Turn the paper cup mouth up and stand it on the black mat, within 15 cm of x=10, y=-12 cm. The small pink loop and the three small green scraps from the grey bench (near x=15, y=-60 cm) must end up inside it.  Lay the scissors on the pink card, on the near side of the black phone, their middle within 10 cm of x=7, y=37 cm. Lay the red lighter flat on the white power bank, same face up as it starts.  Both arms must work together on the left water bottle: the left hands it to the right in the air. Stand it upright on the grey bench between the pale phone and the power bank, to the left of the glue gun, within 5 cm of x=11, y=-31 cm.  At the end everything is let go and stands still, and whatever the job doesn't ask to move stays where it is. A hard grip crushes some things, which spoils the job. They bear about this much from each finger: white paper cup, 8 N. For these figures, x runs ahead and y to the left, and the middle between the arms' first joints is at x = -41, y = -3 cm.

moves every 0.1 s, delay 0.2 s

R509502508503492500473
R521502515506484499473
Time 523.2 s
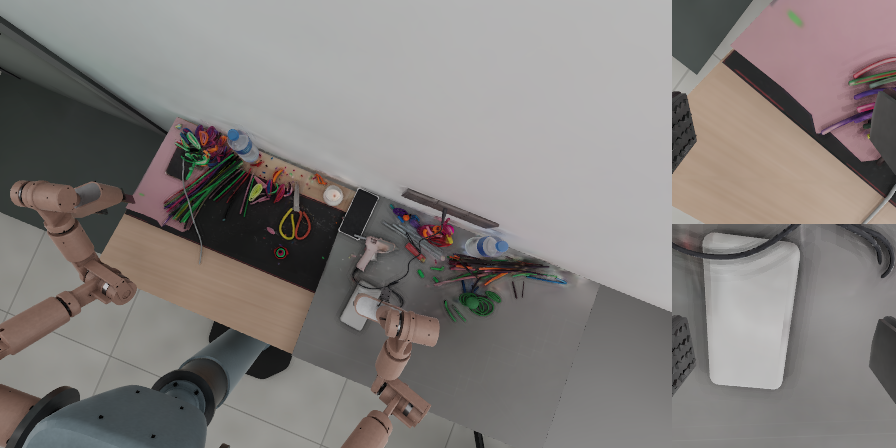C586 R531785209500600498593499462082e533750162 L335783287502600505594497535082e340750236

R538505527511472498490
R550507537515461497500e539484470
R555507538516460497500e538481470
R556507538516460497500
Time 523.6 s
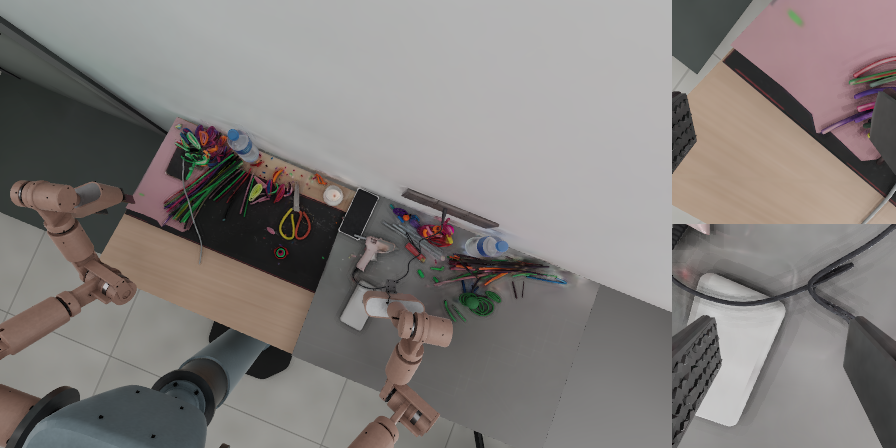C586 R540787220499599512600501498057e539748157 L335783287502600505594497535082e340750236

R553506537515462498500
R550506535514464498500
R537503525511476499500
R525501516506487500500
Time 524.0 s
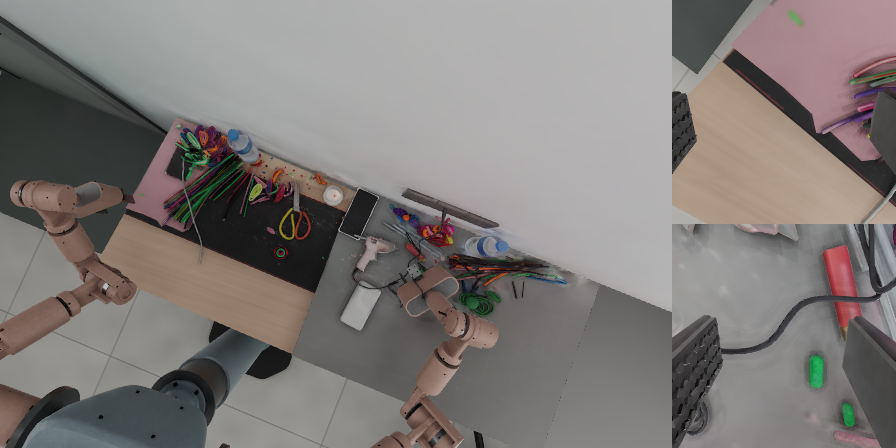C586 R561791237488594532581491558056e550741150 L335783287502600505594497535082e340750236

R513500507503493499500
R505497502
R503499499
R504500499
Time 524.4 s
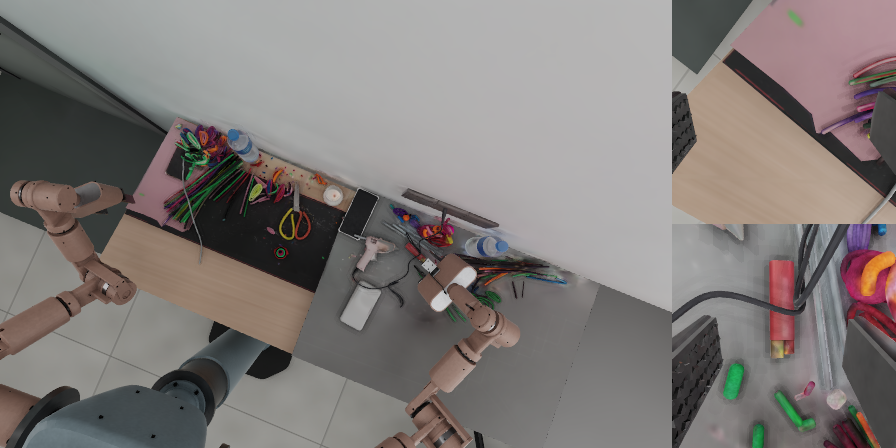C586 R569791243482591537568484571056e552735153 L335783287502600505594497535082e340750236

R504499499
R503499498
R502500499
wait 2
R501504500499500500483
R500508501499500500483
R500516503500500500493
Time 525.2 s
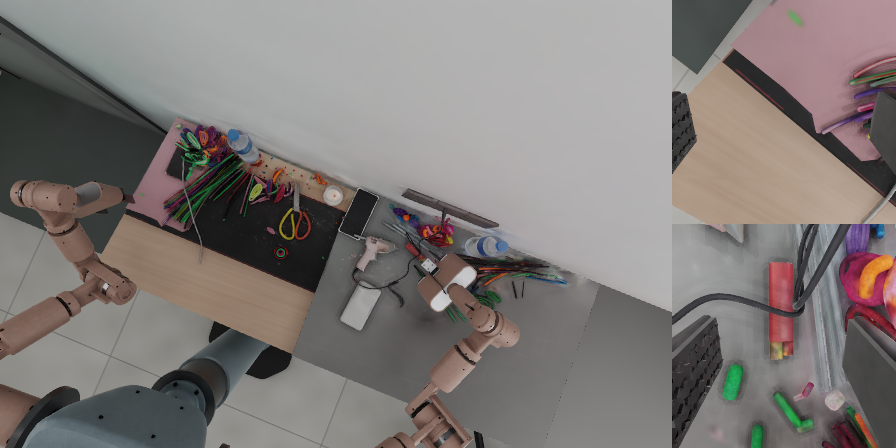C586 R569791243482591537568484572051e552735153 L335783287502600505594497535082e340750236

R500523504
R499525505
R498525505500499501500
R497522506
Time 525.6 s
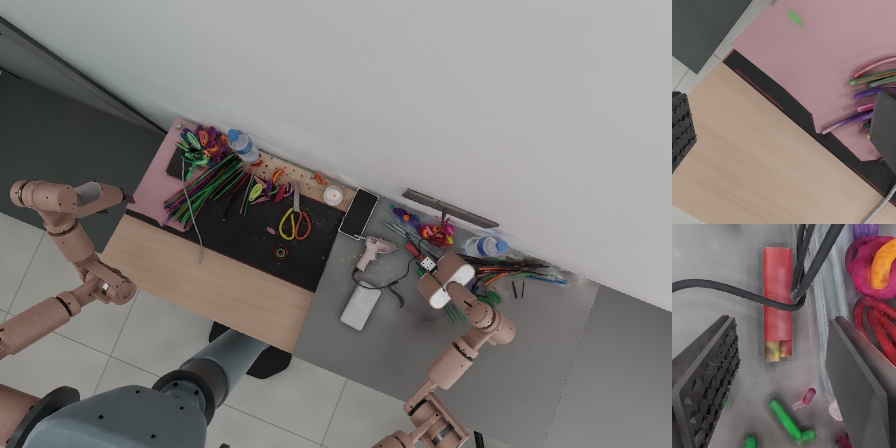C586 R570798244483591537568484572040e551736154 L335783287502600505594497535082e340750236

R497518506
R497512505
R497508504
R498505502
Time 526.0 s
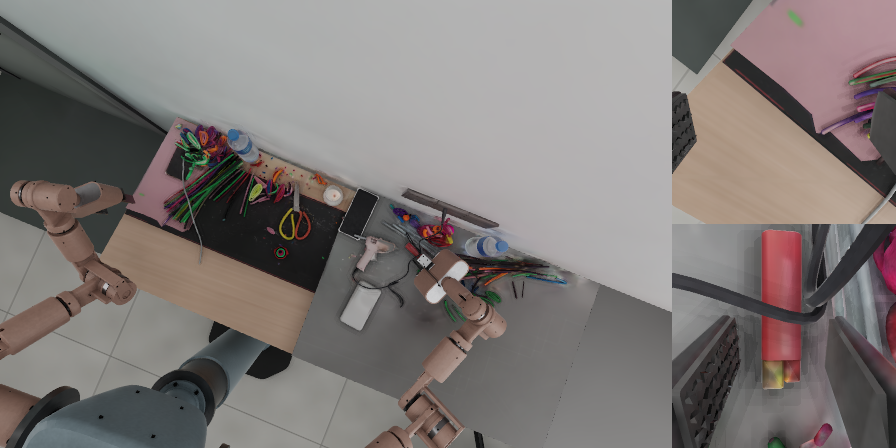C586 R569807246481591536568485572039e548738156 L335783287502600505594497535082e340750236

R499503501
R500502501500500500476
R500501501500500500476
R500501500500500500491
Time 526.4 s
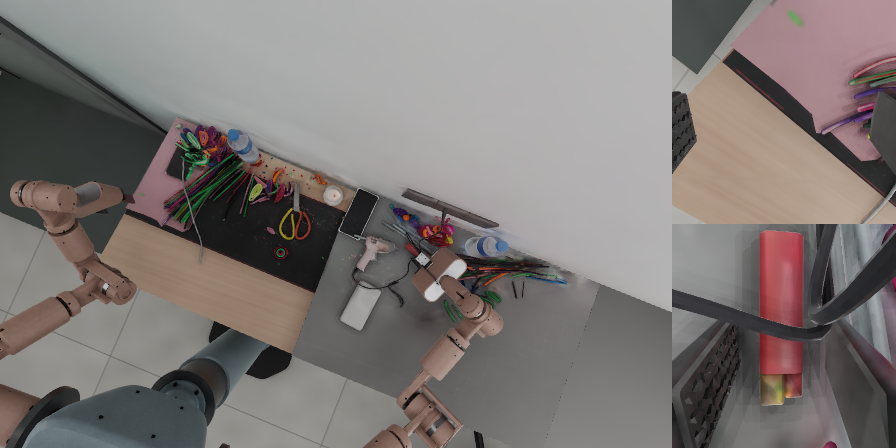C586 R569809247481591537568485572032e547738157 L335783287502600505594497535082e340750236

R500500500
R501492499
R503485497
R513484485500500500506
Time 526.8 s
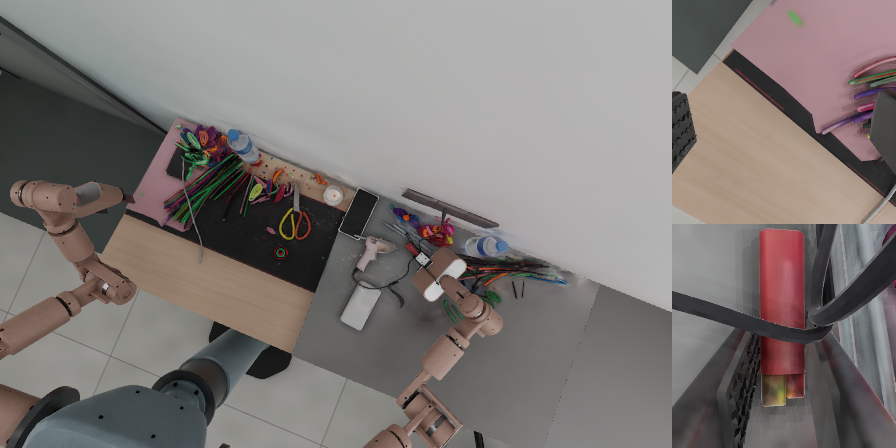C586 R569809247481591536568485572020e548738157 L335783287502600505594497535082e340750236

R523486473
R524483473
R520480477
R511488489
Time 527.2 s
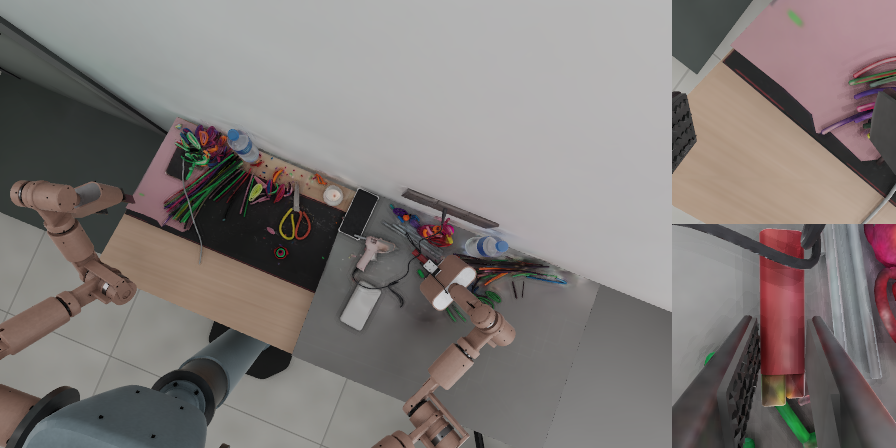C586 R574802240481591536567485572020e551737152 L335783287502600505594497535082e340750236

R504497497
hold
hold
R489494494500492500500 L510500499501501500479
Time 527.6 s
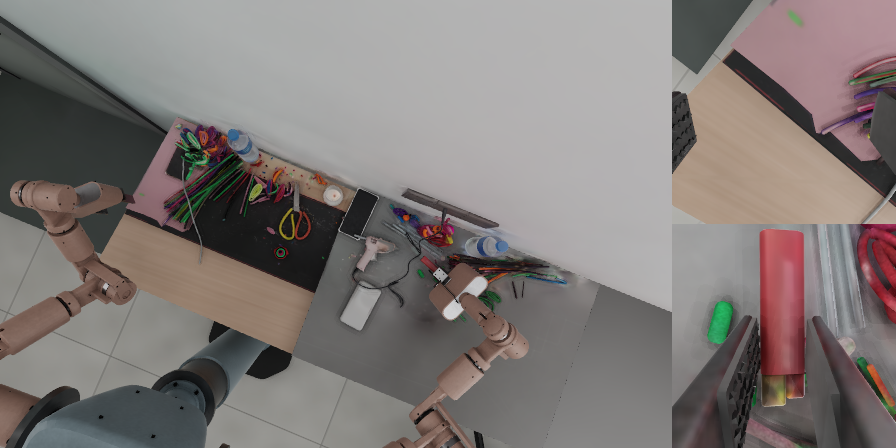C586 R579798236482591537568485572020e555735149 L335783287502600505594497535082e341750236

R478489488500484500500 L521500499502502499479
R464489481500476500500 L541500497503505499491
R455491476500469500500 L556500496504506499500
R451496474500467500500 L562500495505507498500e513505485
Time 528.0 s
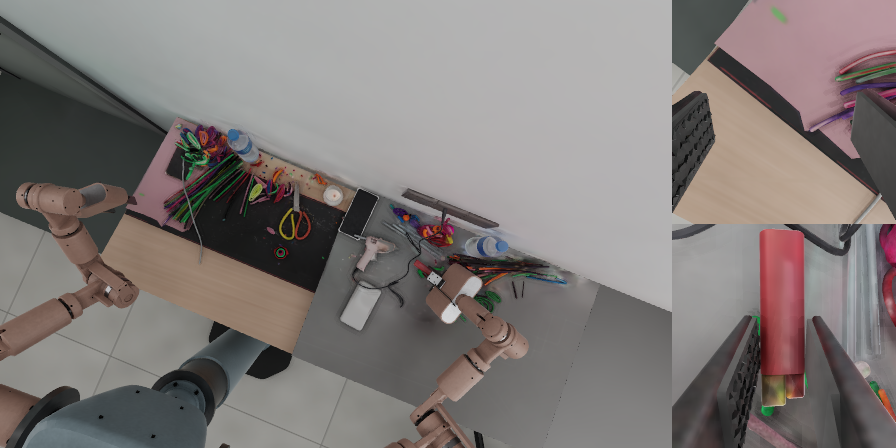C586 R571795233475591533554484583020e555735148 L341782287502600507594495533063e343750234

R450500473500468500500 L562500494506508498500e500509492
R450502472499468500500 L560502493507510499500
R450503472499468500500 L560501492507511498500
R450505473500468500500 L561501489508513497500e498507495
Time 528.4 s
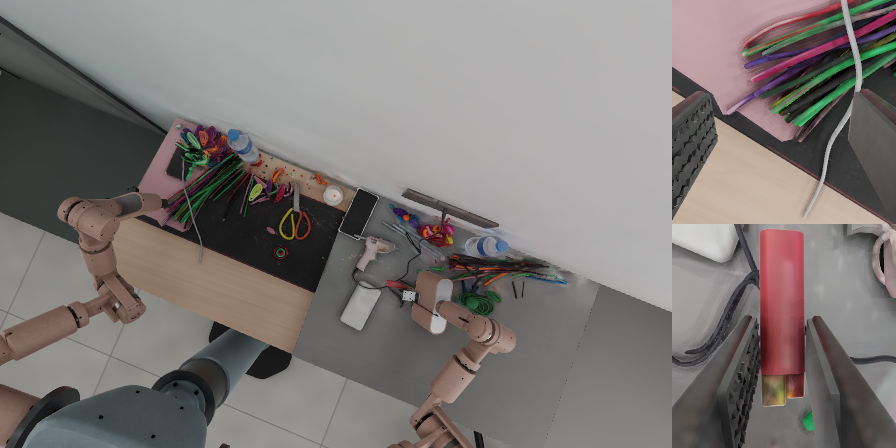C586 R550793222463591518508484598020e555737145 L366782286506599515597491524061e349752228

R449508474500467500500 L560501489510514498500
R458512478499473500500 L559501487511515498500
R468514483499479500500 L560500485512516497500e498508494
R483515491500489500500 L559503484513518496500
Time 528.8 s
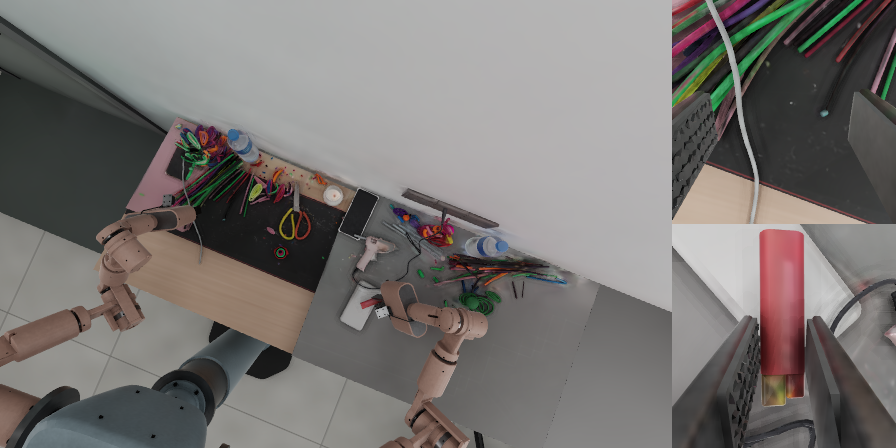C586 R532795212460592501465484592020e553740145 L389782283512596525599486507061e349754226

R494516498 L556507484514518496500
R499512499 L555511482515519496500
R500507499 L555514481516520496500e479512502
R500505500 L553520480517522495500e473514504
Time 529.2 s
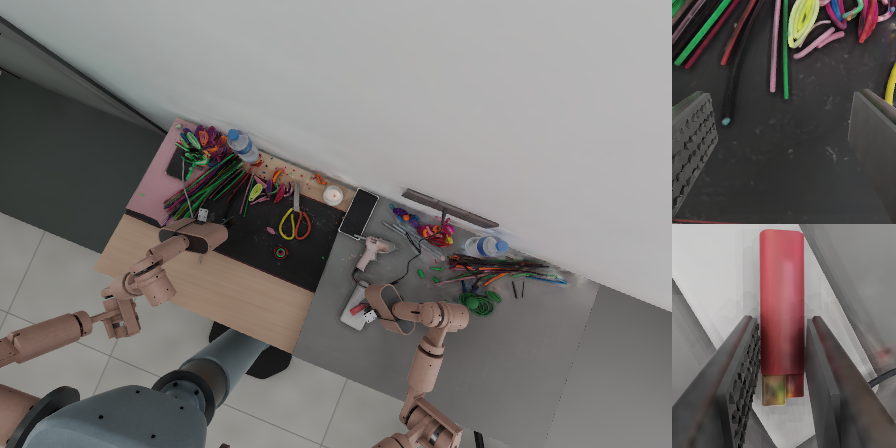C586 R523801207460591493449484584020e550743146 L418783276528587540595481475061e348759221

R500504500 L550524480519524496500
R500503499500500500515 L548528478519524495500
R499501499500500500515 L548529477520525495500
R500500500500500500506 L544529478519523496500e486517477
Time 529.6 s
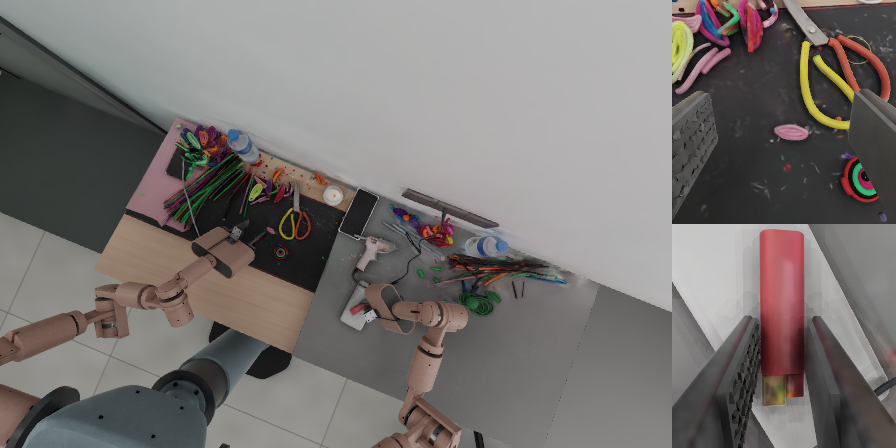C586 R523803207460591493449484584024e549744145 L442791267550572549579485441061e339765219

L542527480517521496500e493515473
L531519484510514496500
L518512490507509498500
L508505496504505499500e501504489
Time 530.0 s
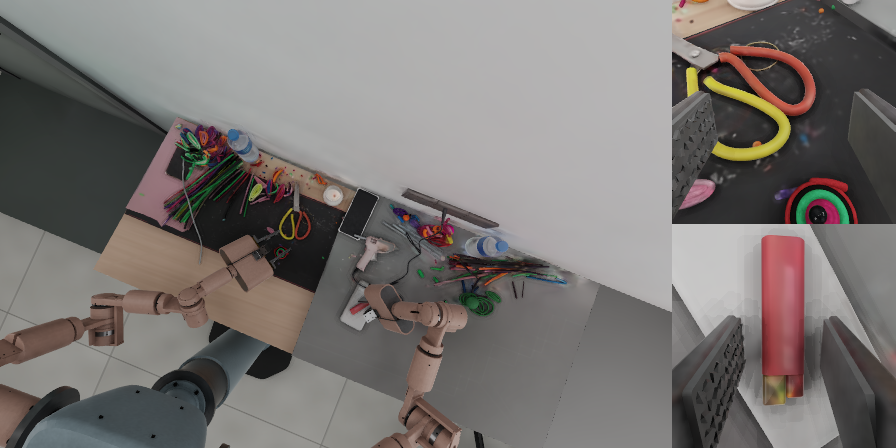C586 R523804207460591493449484584034e549744145 L460802259570555545555500416061e333771213

L502502499e501504489
hold
hold
hold
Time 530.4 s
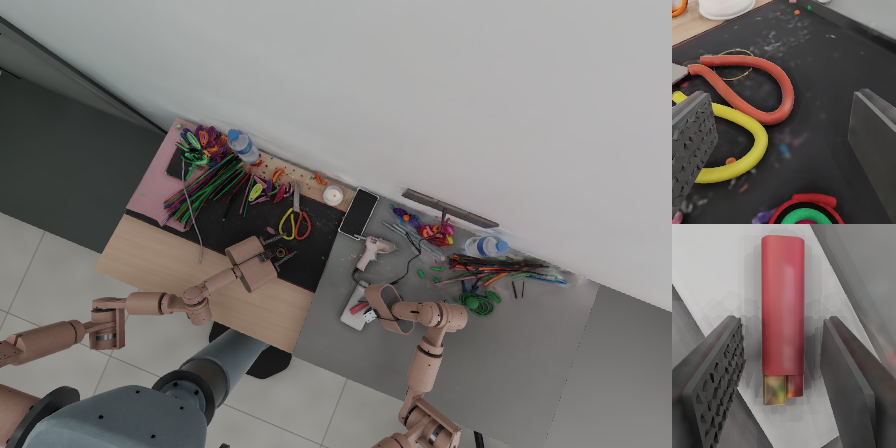C586 R523804207460591493449484584034e549744145 L463804257574552544549504413061e333772211

hold
R500496500 L504503501499501502460
R500492500 L508506503499502504460
R501485501 L515509506499504506483e521489504
R502479501 L521512508498505507494e528484506
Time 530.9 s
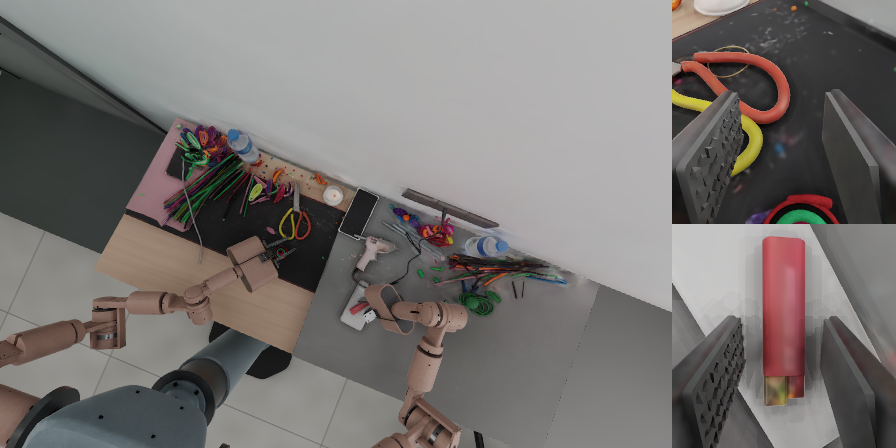C586 R523803207460591493449484584034e549744145 L464805257573554542548504412031e335771211

R502483501 L521511508497503504500
R501489501 L519509509
R501494501 L512507507
R501498500 L508505504
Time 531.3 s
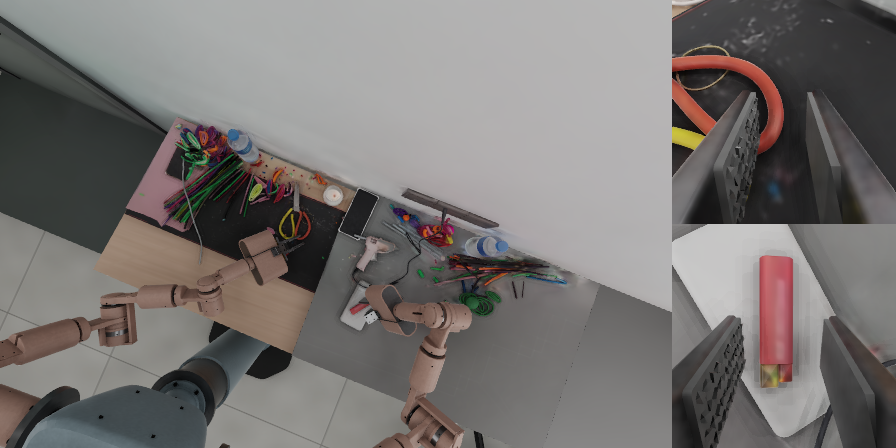C586 R523797207460591493449484584034e550742147 L472811260571560537542505410021e343765214

L505503502e507498494
L503502501e505499494
L502502500500500500480
L501500500500500500480
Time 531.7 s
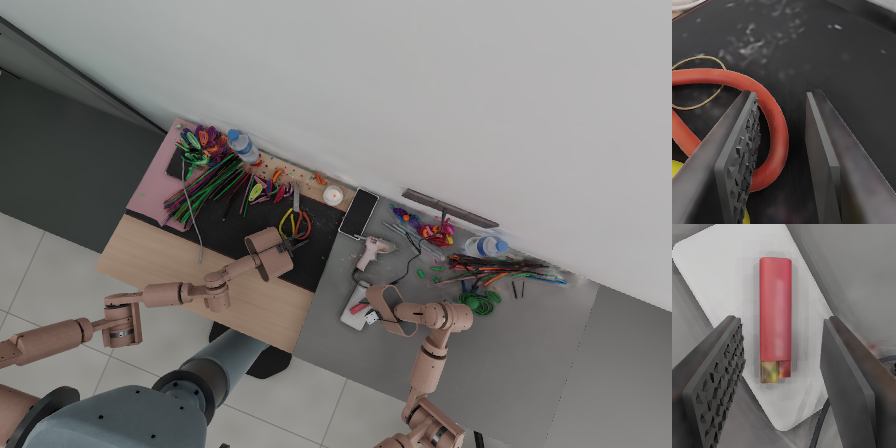C586 R523796207460591493449484584034e551741147 L475812262571560537542506410020e347763214

L500500500500500500494
L500500500500500500494
L499494501500500500494
L498489501
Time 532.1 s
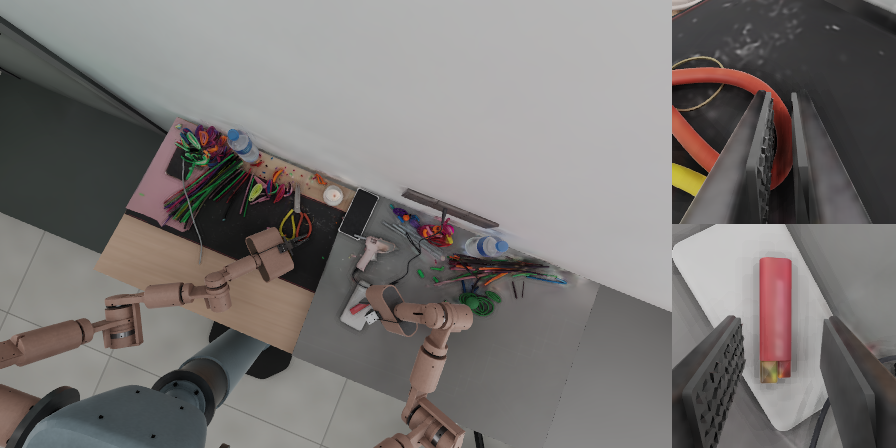C586 R523796207460591493449484584034e551741147 L476812262571560537542506410007e348763214

L495479500
L493470501
L494473501
L495479501
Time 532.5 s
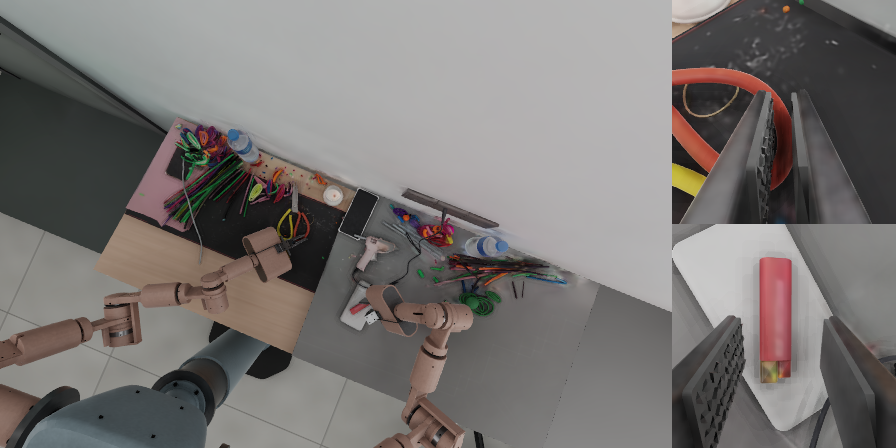C586 R523796207460591493449484584034e551741147 L474806262571561537543505410007e347763215

L497489501
L500497501
hold
hold
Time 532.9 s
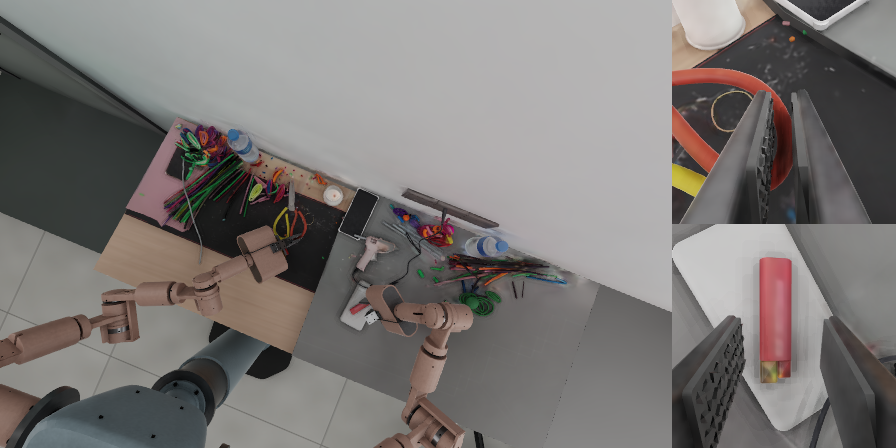C586 R523796207460591493449484584034e551741147 L472799262571560537543505410007e345763217

hold
R497500508500506502540 L490499501500502500494
R493499516500513503540 L480498502500504500494
R488498530501525506521 L461498505500507501494
R483497542503534508508 L447497507500510501494
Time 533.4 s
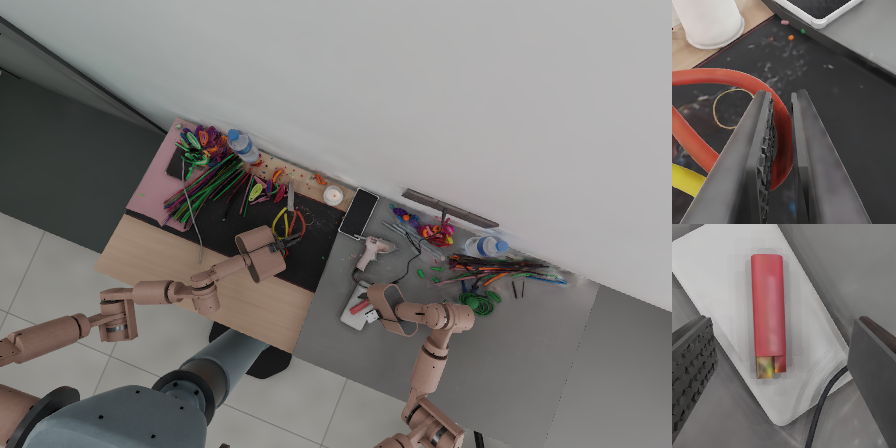C586 R523795210459591495455484588067e550742147 L470798262572560535540505409007e342764219

R482497546503536509500 L441497510500511500494e440509518
R482497547503537510500 L440497510500511500494e441506513
R481498547503537509500 L439498509499510500494
R481498546503537509500 L440498508500511501494
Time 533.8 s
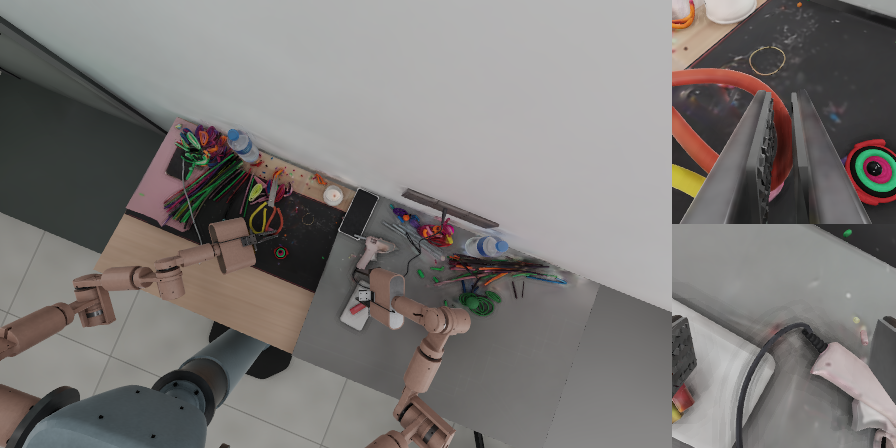C586 R517793227452585521507479598081e545749146 L450796265576560524525506403007e320766228

R481498546503537509500 L439500511500510501494e437483521
R481498546503537509500 L439499511500510501494e439479516
R480497547503537509500 L439500509499510500494
R480497547503537508500 L439501509499510501494
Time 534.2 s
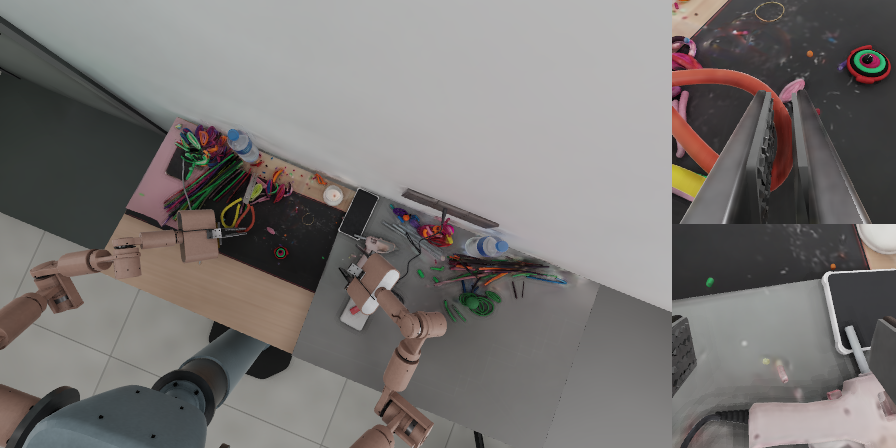C586 R511792248462578550563481576081e532760145 L425795267579560510508506400007e294760237

R479496547503537508500 L439501511499510501494
R479496547503537508500 L439500510499510501494
R479495544503534508500 L439500511498509501494e461472500
R479495541502531508500 L440500510499509500494e470481495
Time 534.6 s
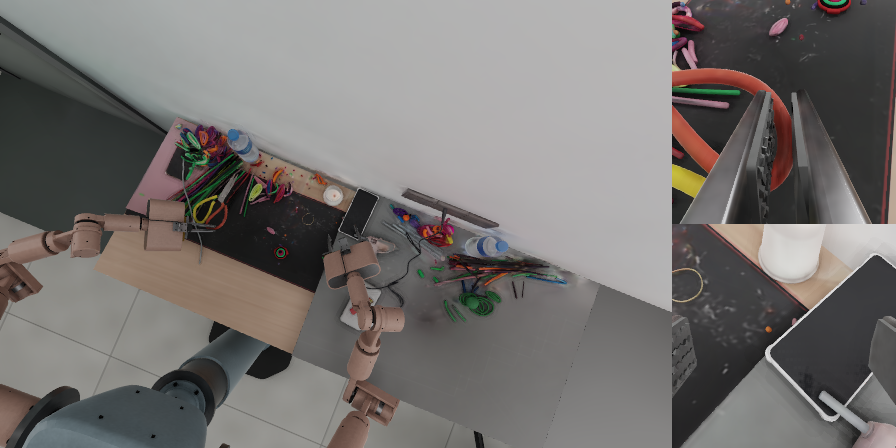C586 R505791268489573568596491526081e510768152 L401794269580560495489507401007e271746244

R484496529501521505500 L441500509498509500494
R487496519501512503500 L441500508498510501494
R495498509501506502500 L442499509499510501494
R497499502e506499501 L443499509499510500494e493495497
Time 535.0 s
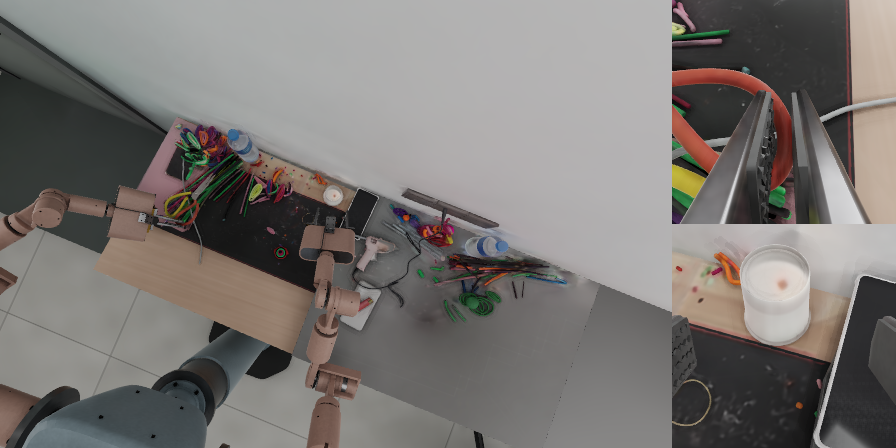C586 R498790282509571570599500487081e486766163 L376794273578560482473506404007e259737243

Re511500499 L442499509498510500494e497497499
L443499508499510500494
L445500508499510500494
L445503508499510500494
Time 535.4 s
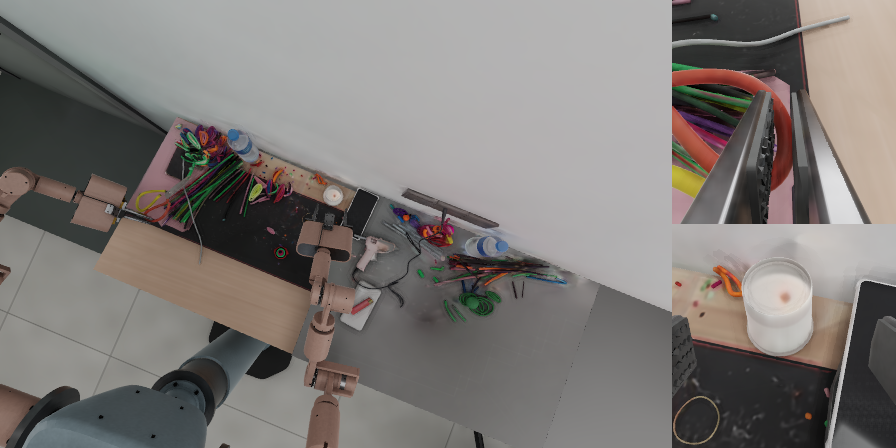C586 R497790283511570570599501483081e485765164 L351795276573561469457506410007e256733243

L464517506499507500494
L482531504499504501494e524512509
Re509500500 L494532501e523515505
Re509500500 L501528499
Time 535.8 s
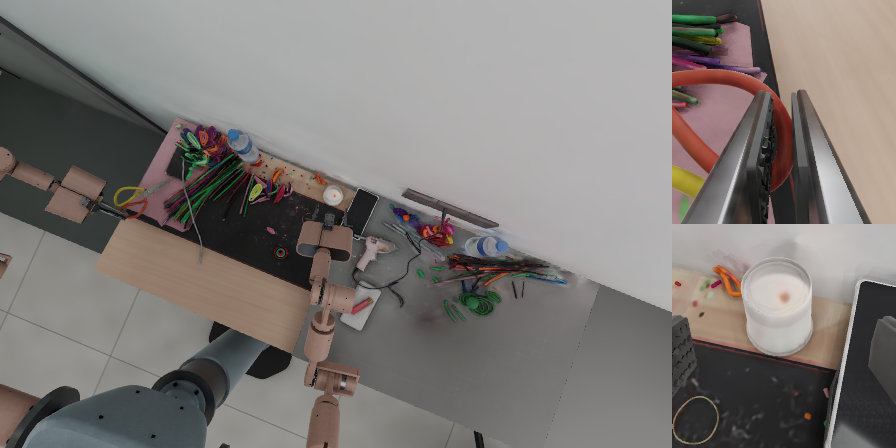C586 R497790283511570570599501483081e486765164 L331800279568561459445506416007e260731247

L502518500
L501511500
L501506500
L501504500
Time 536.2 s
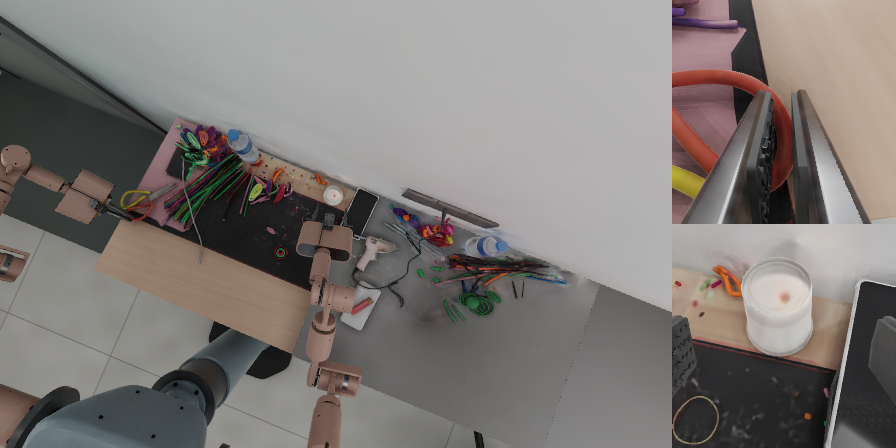C586 R497790283511570570599501483081e487765164 L330810279568560458444504417007e267735249

L500502500500500499517
L500500500500500499517
L501500500500499500506
hold
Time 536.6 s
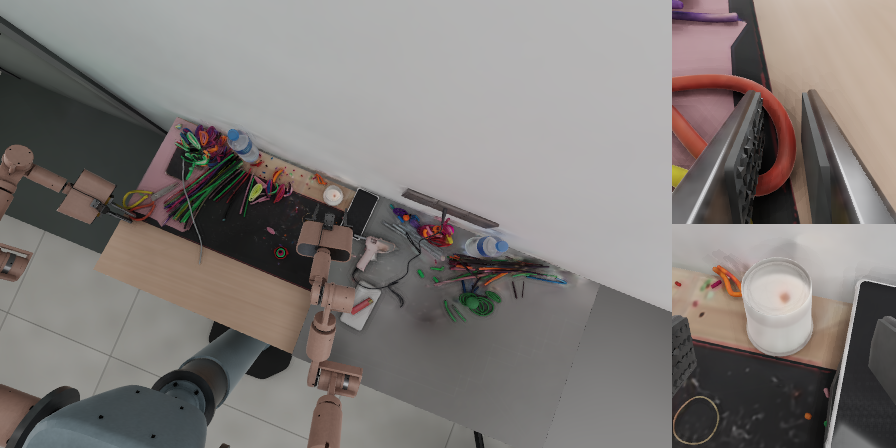C586 R497790283511570570599501483081e488765164 L330811279568560458444505417019e268735250

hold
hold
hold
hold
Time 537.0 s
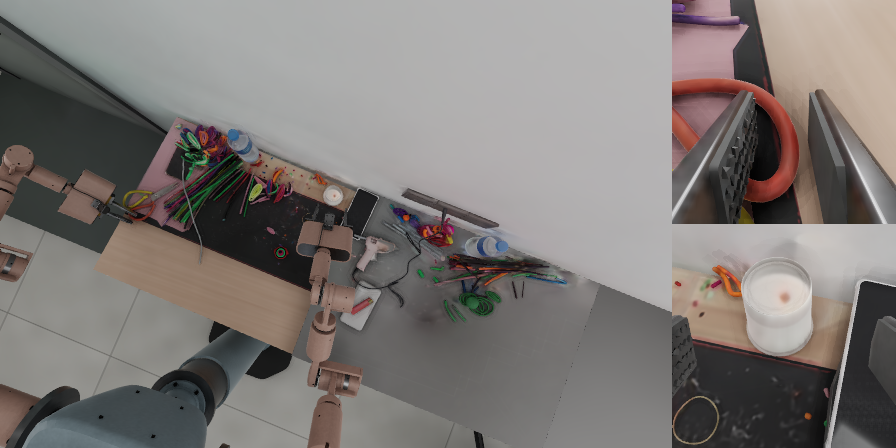C586 R497790283511570570599501483081e488765164 L331811279568560458445505417023e268736249

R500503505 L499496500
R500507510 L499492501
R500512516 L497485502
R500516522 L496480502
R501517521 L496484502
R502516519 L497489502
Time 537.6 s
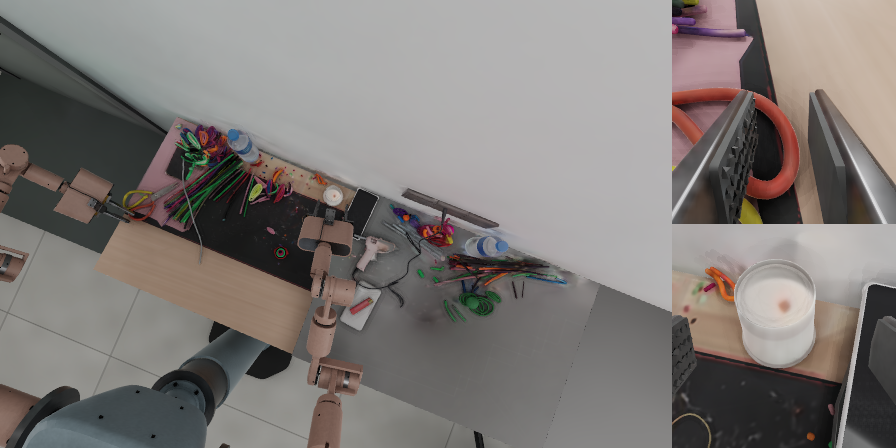C586 R498794288511571570599501483081e488764166 L330807279568560458445505417023e266735249

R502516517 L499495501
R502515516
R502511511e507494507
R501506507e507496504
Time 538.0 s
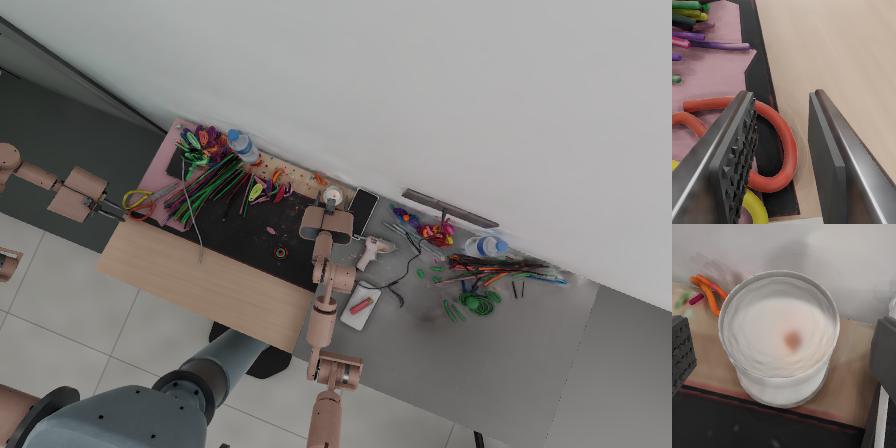C586 R498802296511571570599501483081e488761170 L329803279568560458445505417023e264733249

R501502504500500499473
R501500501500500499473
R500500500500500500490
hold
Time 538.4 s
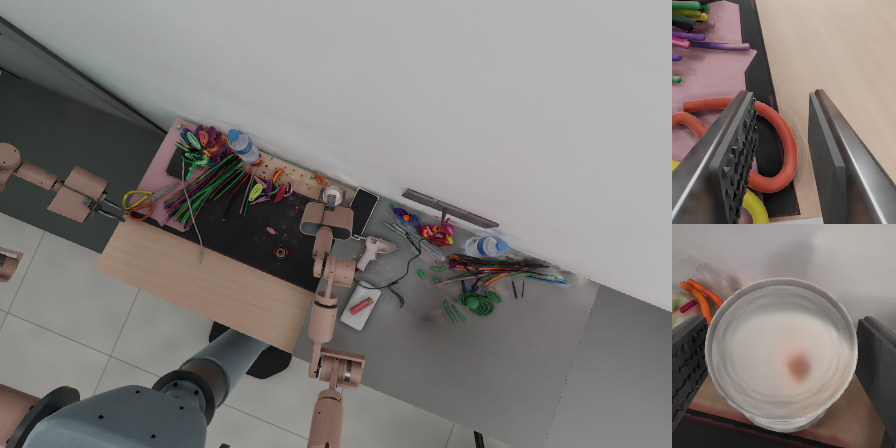C586 R499804299511571570599501483061e489759172 L329803279568560458445505417023e264733249

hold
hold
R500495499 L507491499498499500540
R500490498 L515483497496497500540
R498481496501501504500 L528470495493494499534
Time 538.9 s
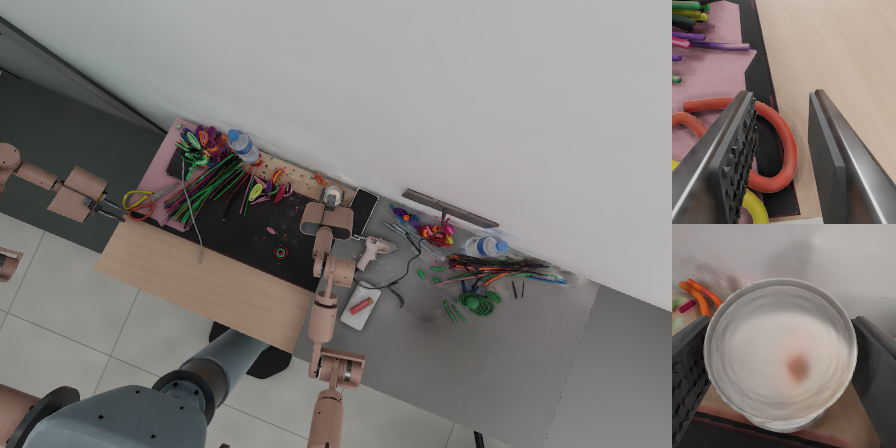C586 R499804299511571570599501483057e489759172 L330802279569560458445504416035e264733248

R496474494501502508500 L538460493490492499520
R492470494501505520500 L542456492489492498506
R488468494502508531500 L542455492489492498500e501506497
R488466495503510535500 L543457493489491498500e504508497
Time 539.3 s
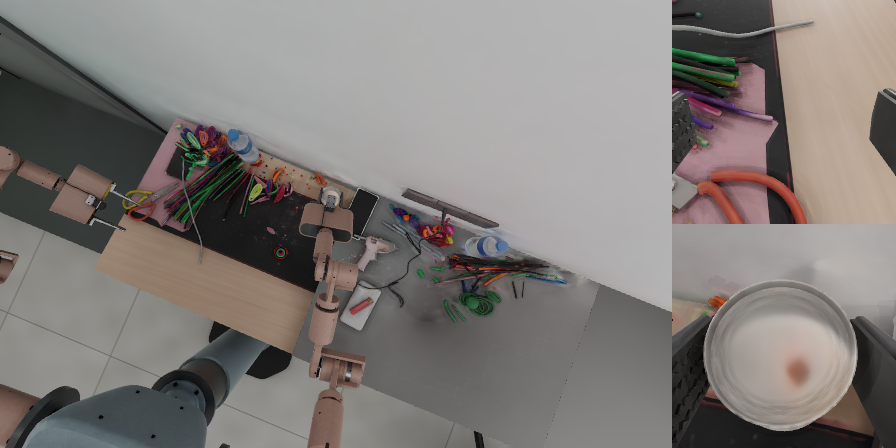C586 R496795297505571570597512481057e489759172 L343788277573554458455493411081e261733247

R487466495503510537500 L545458493489491497500
R486469494503509537500e500503497 L548464494485489497500
R484471494503509537500e497506494 L550470496483487498500
R478482491503510537500 L554479498480484498500
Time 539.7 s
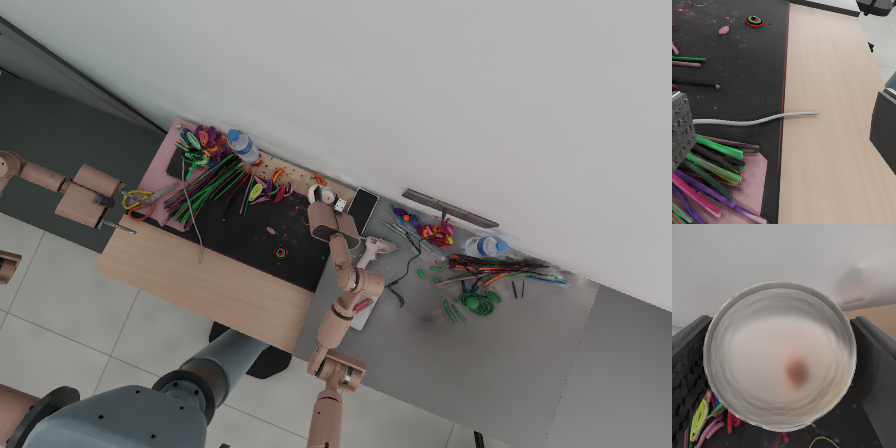C586 R491780295479564574574560470057e488759173 L362770275581544461469476408082e262735246

R473492488503510537500 L557485500477482497500e516528489
R467498486503509537500 L560493501474479496500e520535485
R466501485503509537500e466519468 L563497502473478496500
R473501489502507529500e479516471 L562500502471478496500
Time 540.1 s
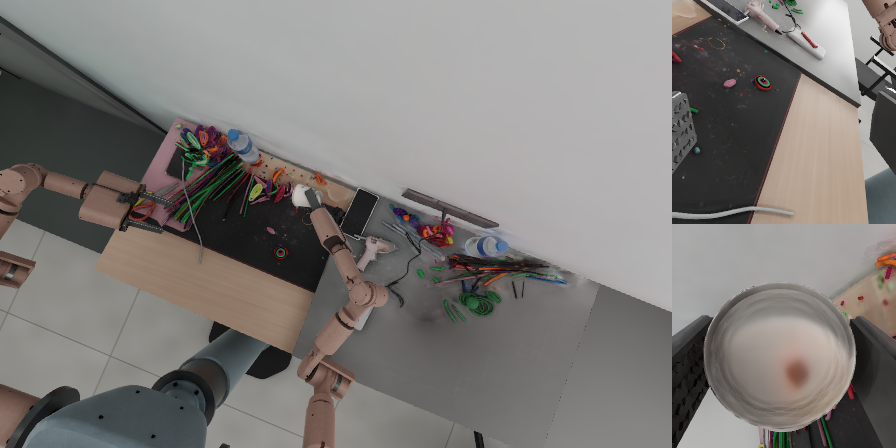C586 R482773291461543582527590466057e481763168 L385761275591530472492446416082e267742244

R482503492501505519500 L563500502471477496500
R491502495500503509500 L563501502472477497500
R497501498e510507490 L562502502473477497500e529518496
Re518507491 L558506504472477497500e554545469
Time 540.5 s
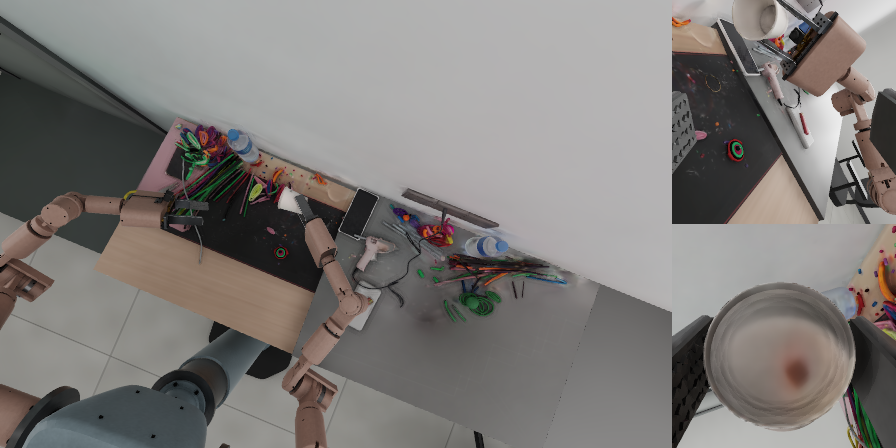C586 R472773287456524587489594468057e472769159 L412761278598518496514414452082e275753239

R501502499 L561507507468473496500e591567435
L562510510464470495500e617566412
L560513516462467495500e631546404
Re515505494 L543511513471474496500e600520429
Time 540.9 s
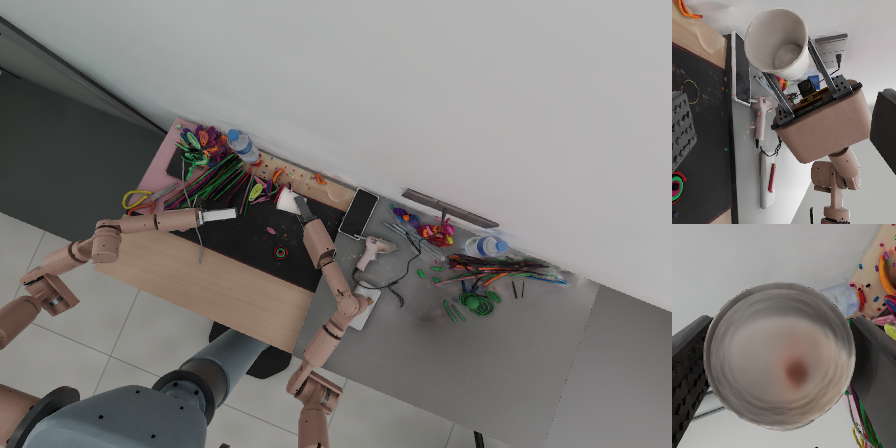C586 R472773287457524587488594468057e474770156 L432765279597520517521403492082e294765229

Re518505493 L527505503484486497500e555501463
L511502501494495499500
L504499500
hold
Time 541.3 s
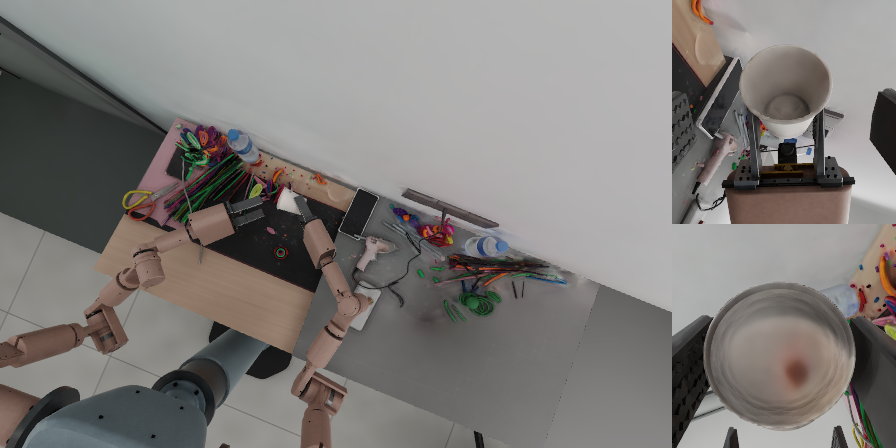C586 R472773287457524587488594468057e477771155 L448769284589525538513406532082e327775205

hold
hold
hold
hold
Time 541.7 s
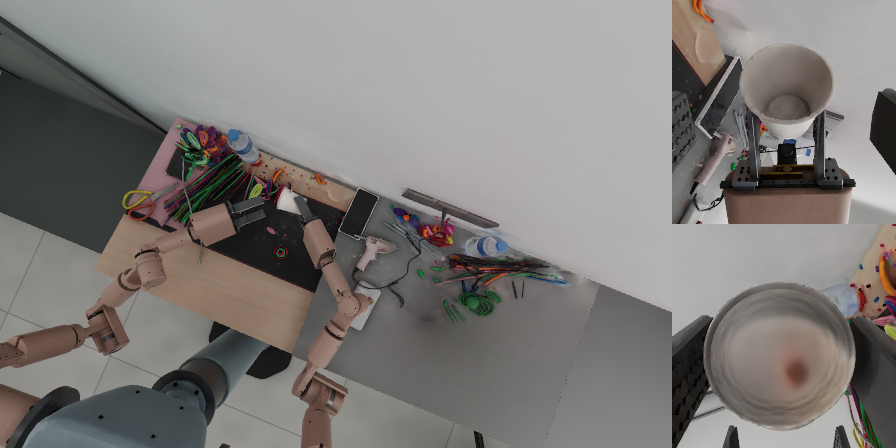C586 R472773287457524587488594468057e478772154 L448769283589525538513406533082e328775205

hold
hold
L504501501
L508501502
L515501505e501495514
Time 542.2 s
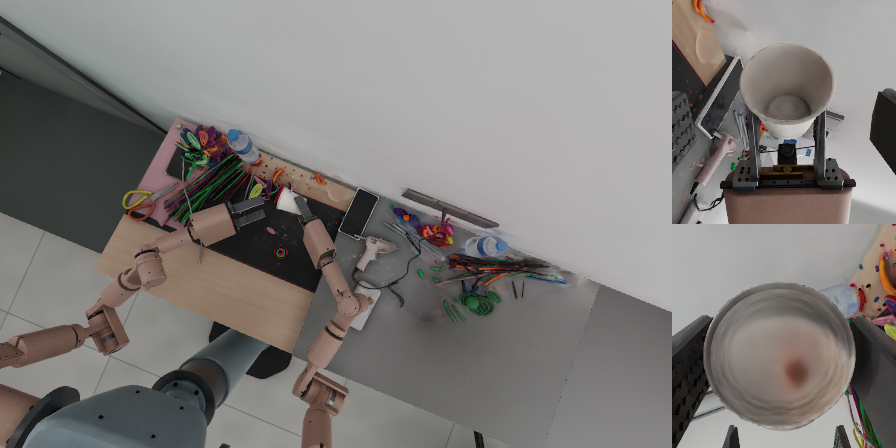C586 R472773287457524587488594468057e478772154 L448770283589526538513406533082e328775205

L521502507e503493520
L521503508
L519502508
L517502507
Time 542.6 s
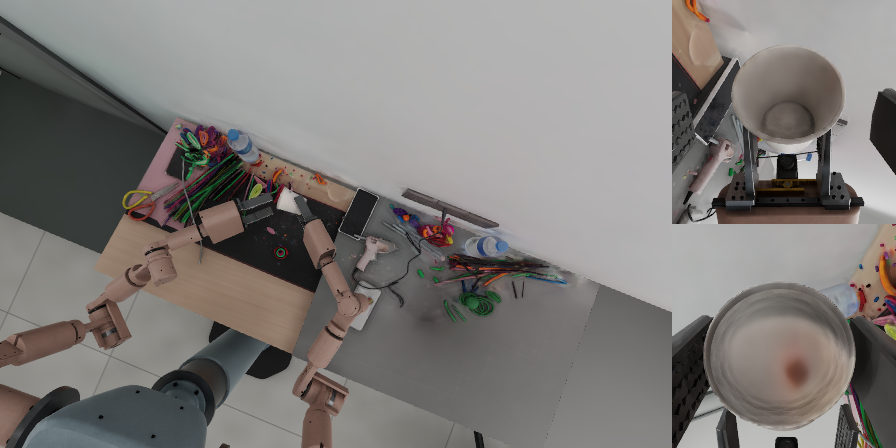C586 R472773287457524587488594468057e478772154 L454771286589526538513407533082e330773210

L516502507e503492516
L515502506e501492518
L513503506
L510502505
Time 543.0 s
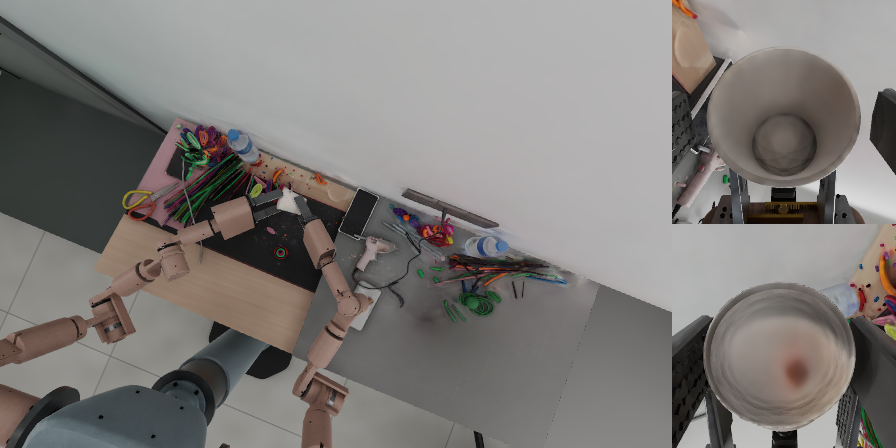C586 R472773287457524587488594468057e478772154 L462772289589526538512407534082e334769214

L506500503
L503499501500500499483e496498509
L501499500500500499483e493498510
L500501500502500501493
